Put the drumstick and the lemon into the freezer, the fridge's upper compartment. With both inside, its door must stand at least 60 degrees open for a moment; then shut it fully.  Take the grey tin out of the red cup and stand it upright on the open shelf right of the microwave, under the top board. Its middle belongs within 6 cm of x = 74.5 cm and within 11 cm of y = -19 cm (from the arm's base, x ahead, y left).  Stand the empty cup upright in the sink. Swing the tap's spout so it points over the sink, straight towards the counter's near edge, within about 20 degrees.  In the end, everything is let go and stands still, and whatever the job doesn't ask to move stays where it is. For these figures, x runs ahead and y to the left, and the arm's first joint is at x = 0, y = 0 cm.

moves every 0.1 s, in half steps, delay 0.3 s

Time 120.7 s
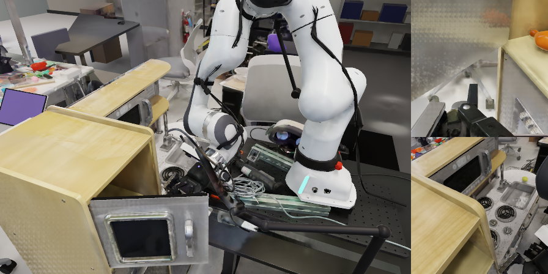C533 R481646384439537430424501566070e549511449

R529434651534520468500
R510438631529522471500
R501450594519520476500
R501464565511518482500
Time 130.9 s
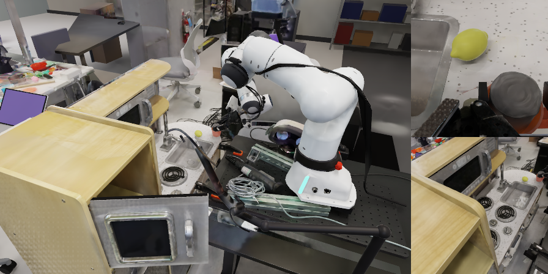C533 R513697575420557519524500597045e539571485

R501484496500500500463
R501476496500500500463
R499472496
R499470496
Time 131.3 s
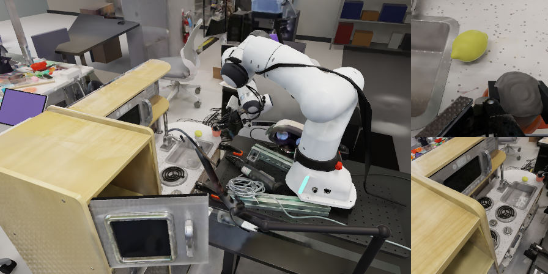C533 R513696575420557519524500597037e539570485

R498470493
R500472492
R501472490
R501472490
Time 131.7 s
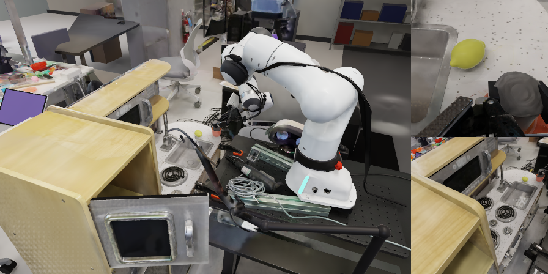C533 R513691576420556521525500597037e539567485

R501470490497496497490
R501446490497496495490
R501420490497496495490
R488390476
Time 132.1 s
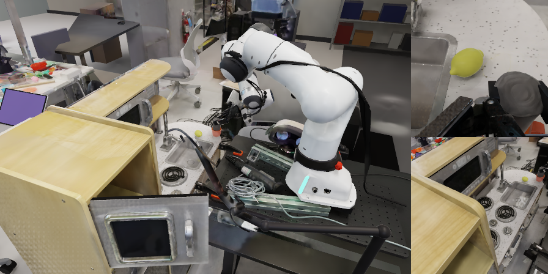C533 R513687576420555521525499597037e538563483

R476370460
R448366426496500499490
R425370396496500501490
R412378376498502501490
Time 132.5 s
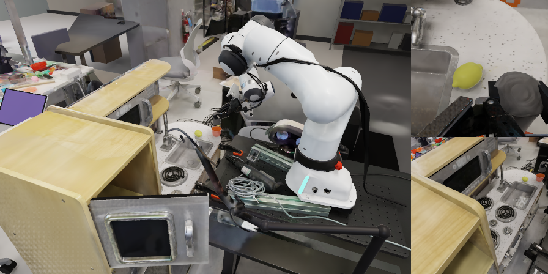C533 R512674576420556521524499597037e537554479

R409382369
R411382370
R414376375501506498490
R411378384500506500490
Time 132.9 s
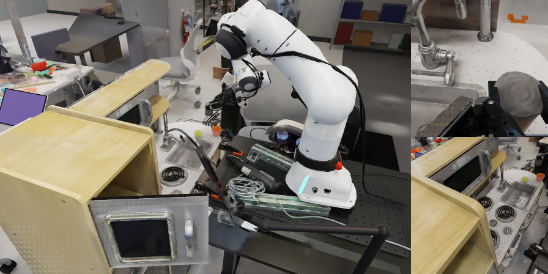C533 R499656561418554519523500597037e534536465

R407378394501506502490
R392394417501508502490
R380410438501508502490
R366438467501506502490
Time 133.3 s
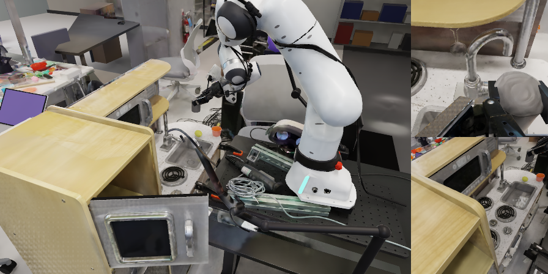C533 R483640542418554519523501597037e537520449

R355462491
R350484519504504499490
R349500537507504498490
R374528544507504496490
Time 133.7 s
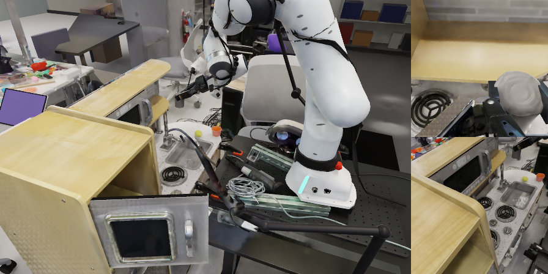C533 R464628531416551519524503597037e540513439

R400552545506504493490
R435564542506506493490
R455564542504506493490
R470544540505504495490
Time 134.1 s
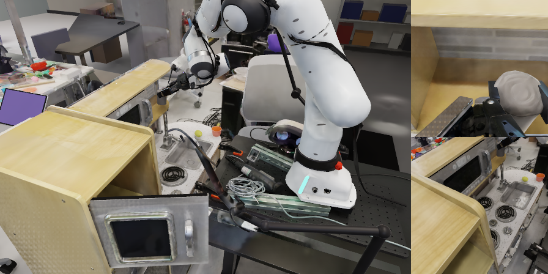C533 R446627531415549519524503597037e534518438

R477526537505504495490
R478510533505504497490
R479502530
R482502526
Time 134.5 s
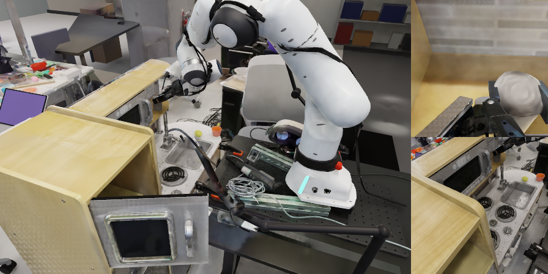C533 R443635533417551520525502597037e529525438

R482504526
R483504522
R488506515
R492504508
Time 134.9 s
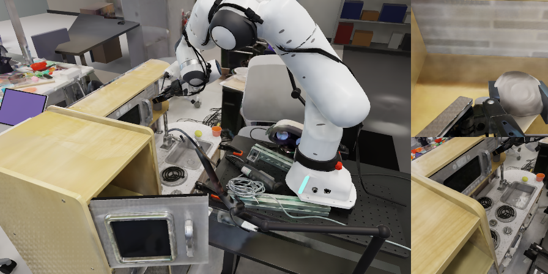C533 R442635535417551522526501597037e528526439

R497502503
hold
hold
R503496497
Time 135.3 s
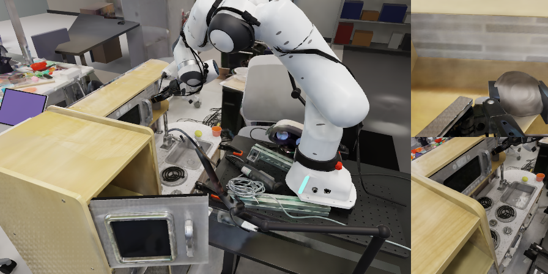C533 R440636537417552523527500596037e527528440

R503496497
R503496497
R503496497
R503496497
R503496497
R503496497
R503496497500500500538
R503496497500500500538
R503496497500500500538
R503496497500500500530
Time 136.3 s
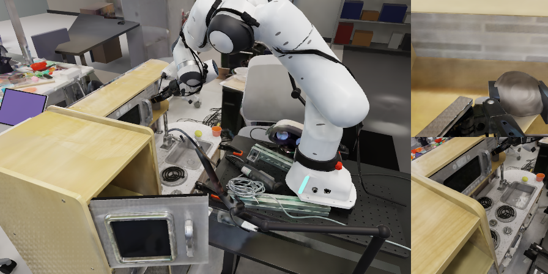C533 R440636537418552523527500596037e527528440

R528492489500500500522
R555486482500500500513
R602476470
R634464456502496501500
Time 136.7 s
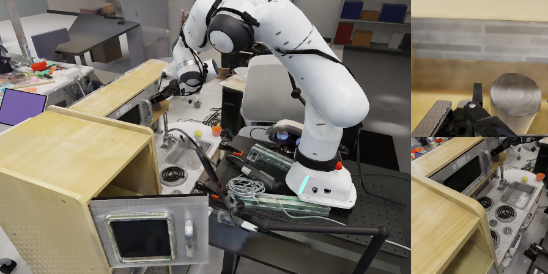C533 R440635537417552523527500596071e528527440

R658478469500486492500
R666494485498476485500
R656524522497466474505
R641548553494460467505
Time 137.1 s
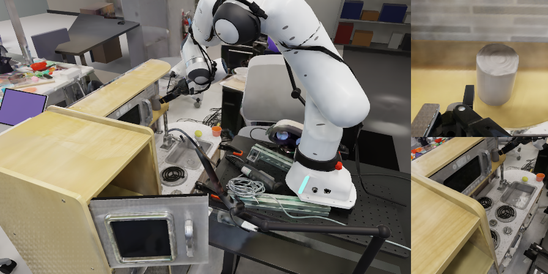C533 R457634536420554525529499596076e533521440

R628570577494458461508
R620588591493458457500
R609606601496458453506
R604624603497458451500
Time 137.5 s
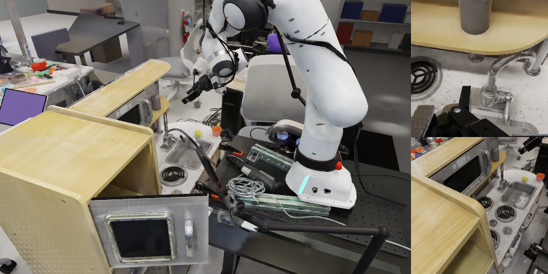C533 R481637542426566512513497599081e538518446

R599640602497454449500
R597650599499452450500
R594658596501450451500
R591664591503446453500
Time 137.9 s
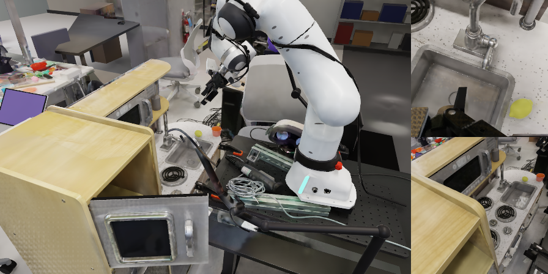C533 R499649556439579500494495600087e535528458

R578656577501448459500
R567646566501452465500
R547618548499460473500
R535594532498466479500
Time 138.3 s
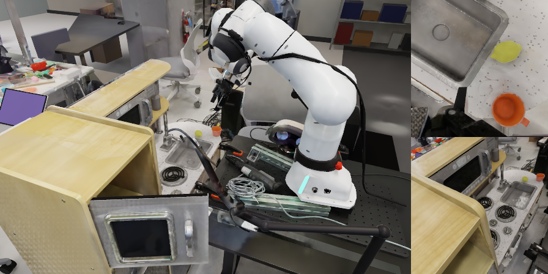C533 R513667569458591493473495596087e532546470

R519564515495476486500
R509542505494482490500
R505528497493486494500
R504520493493488494500
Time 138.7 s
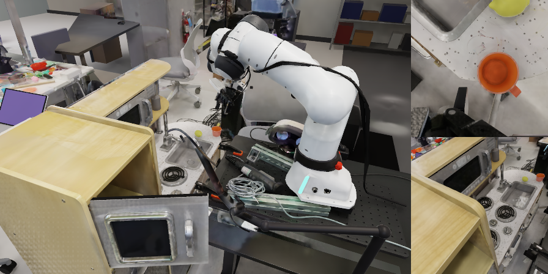C533 R519680576469595491461496592087e533559477

R507520491491488495500
R509520490491488495500
R510520494493492496500
R507516498497494497500
